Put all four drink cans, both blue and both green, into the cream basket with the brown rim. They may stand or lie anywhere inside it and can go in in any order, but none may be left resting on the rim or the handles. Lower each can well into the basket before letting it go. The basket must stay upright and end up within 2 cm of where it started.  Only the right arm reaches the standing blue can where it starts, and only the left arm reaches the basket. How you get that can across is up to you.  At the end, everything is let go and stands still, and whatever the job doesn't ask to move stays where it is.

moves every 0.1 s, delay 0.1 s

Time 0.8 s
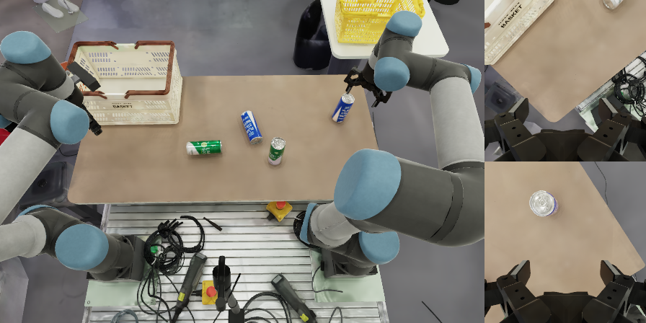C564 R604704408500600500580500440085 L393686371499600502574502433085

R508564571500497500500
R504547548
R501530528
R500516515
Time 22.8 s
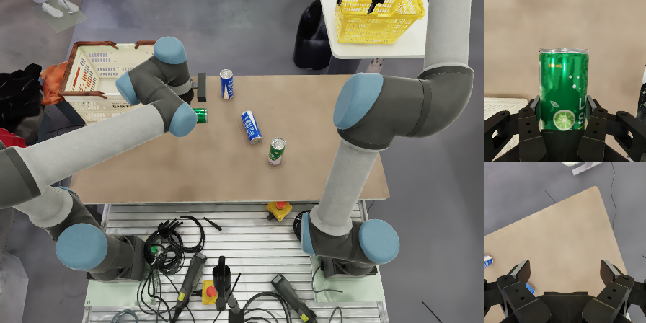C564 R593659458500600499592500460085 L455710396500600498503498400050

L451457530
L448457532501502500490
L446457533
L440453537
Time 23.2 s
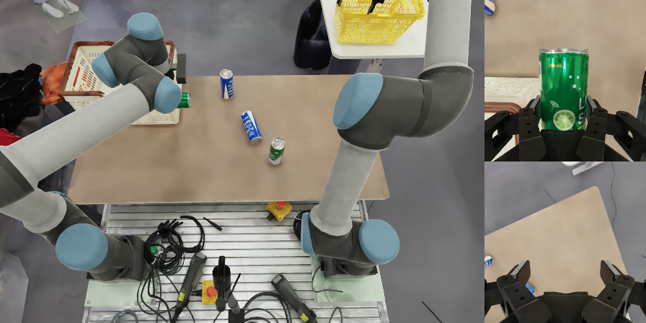C564 R593659458500600499592500460085 L442699404500600499502499400050

L435450540
L449460531
L447460532501501499490
L445459533
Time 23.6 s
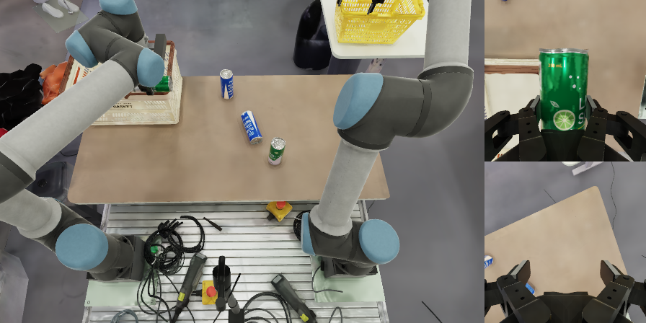C564 R593659458500600499592500460085 L428689412500600499501499400050

L439455537501502500490
L437453538
L436453539
L452464529
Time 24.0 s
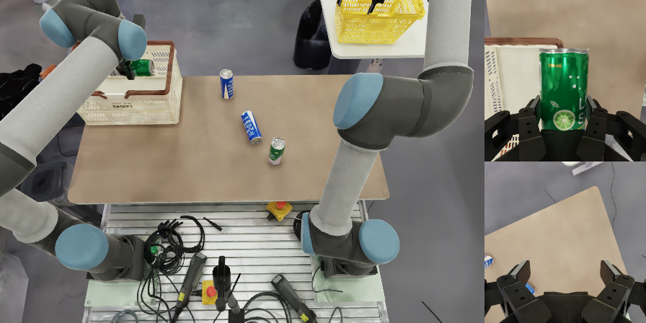C564 R593659458500600499592500460085 L414679421500600499500499400050

L467475520
L481486512
L491492507
L496496504
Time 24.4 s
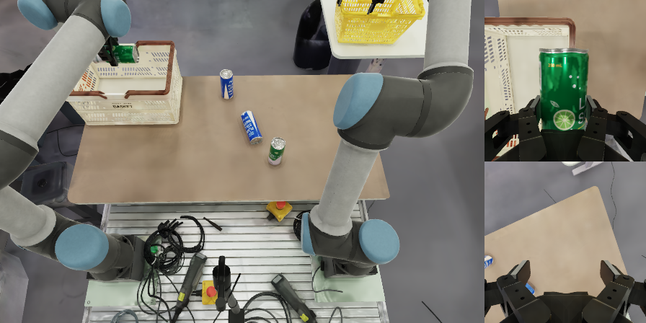C564 R593659458500600499592500460085 L406673425500600499499499400050

L498498502
hold
hold
hold
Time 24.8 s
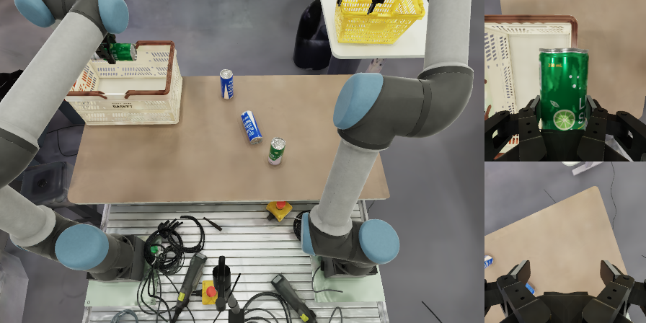C564 R593659458500600499592500460085 L406673426500600500499500400050

hold
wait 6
L498505504
L493522514
L485547528
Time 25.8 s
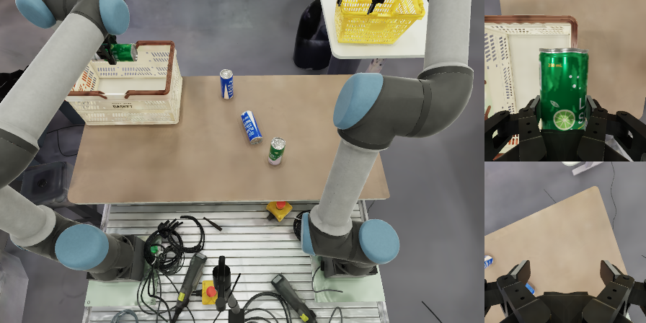C564 R593659458500600499592500460085 L406673426500600500499500400050

L473579542
L460609552
L465593542
L455611541
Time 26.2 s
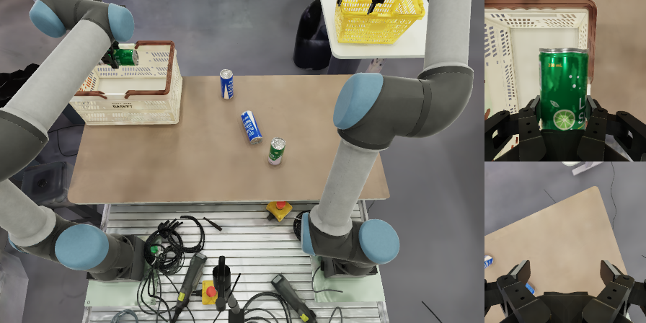C564 R593659458500600499592500460085 L400692436500600500499500400050

L446624536
L455602527
L446614521
L442618513499499500490
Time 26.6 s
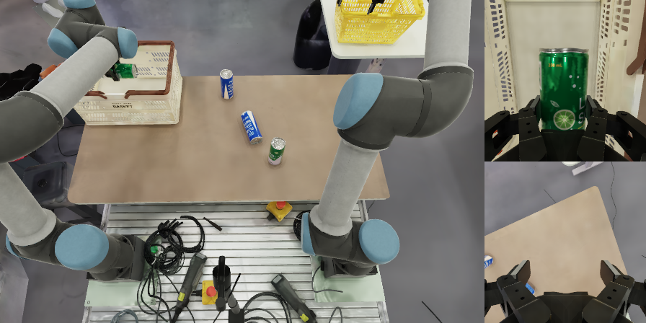C564 R593659458500600499592500460085 L389717445500600500499500400050

L453594508
L452595502
L456585497
L463570495
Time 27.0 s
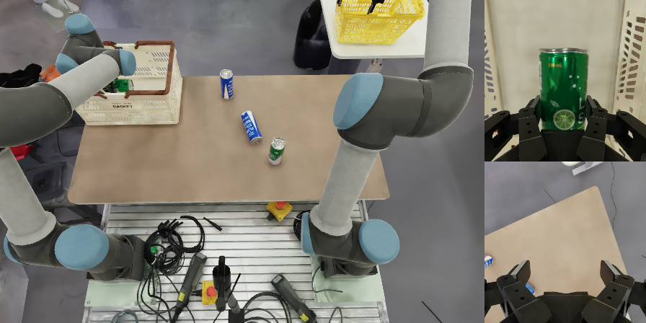C564 R593659458500600499592500460085 L378738447500600500500500400050

L474551495
L483532496
L491519498
L495511499
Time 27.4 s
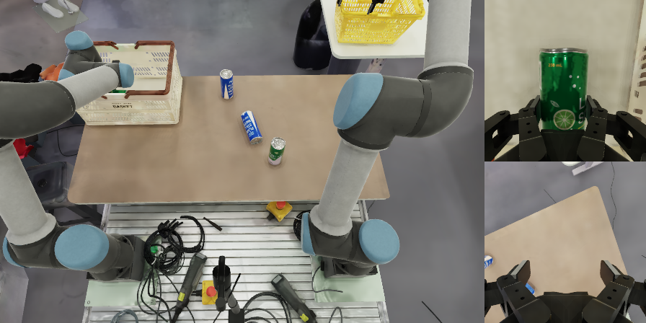C564 R593659458500600499592500460085 L371751446500600500500500400050

L497507499
L498505499
L498504499
L499502499
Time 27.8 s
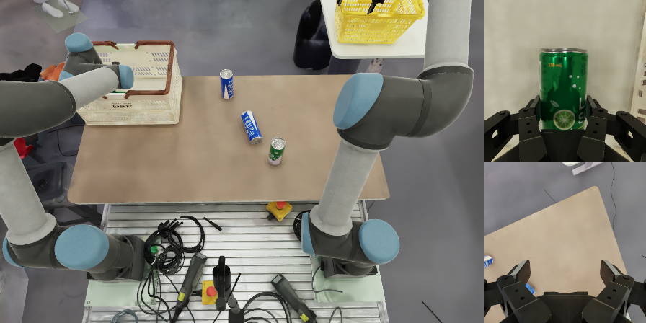C564 R593659458500600499592500460085 L371753446500600500500500400050

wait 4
L500502500
L500505500
L500507500
L500508500
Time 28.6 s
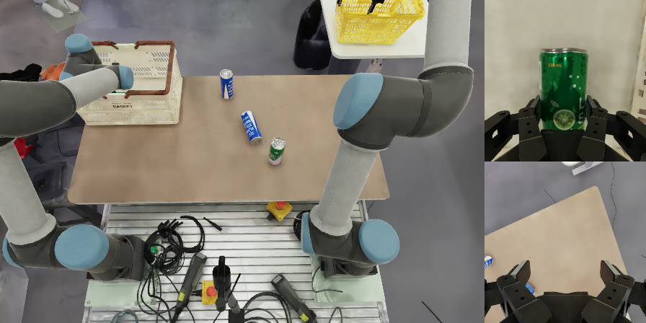C564 R593659458500600499592500460085 L370754445500600499500499400050

L500507501501500500527
L500505501501500500527
L500503501501500500527
L500502500501500500527
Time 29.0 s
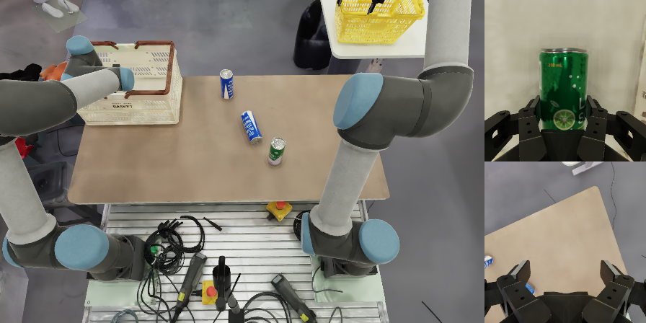C564 R593659458500600499592500460085 L370755445500600500500500400055

L500486500500500500522
L500471500500500500507
L500448500
L500429501
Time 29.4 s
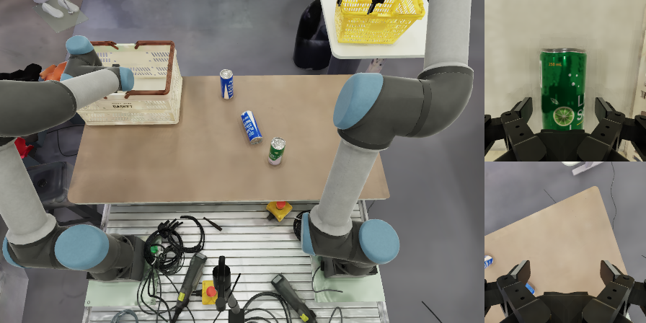C564 R593659458500600499592500460085 L370753445500600500500500400077

L501415501501500500508
L501430501501500500508
L501426501501500500508
L507423500501503500508
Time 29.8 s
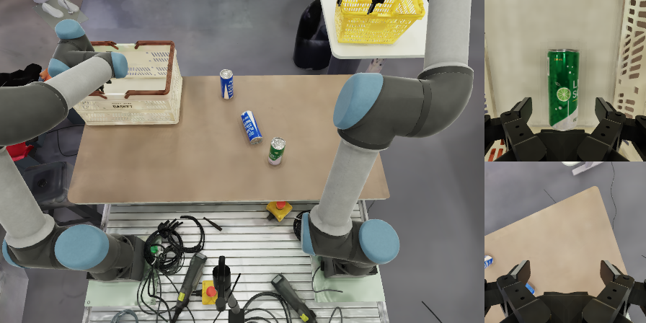C564 R593659458500600499592500460085 L370738445500600499500499400081

L512416499501506500500
L525414496501513500500
L522432496501512500500
L531433494501516500500
